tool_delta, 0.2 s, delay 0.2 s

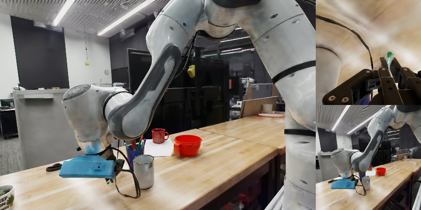R -177 299 506, 6 91 41, -99 1 11, 13. Camera 337, 0 9 100, 100 3 0

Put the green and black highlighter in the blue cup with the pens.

R455494423498540498487
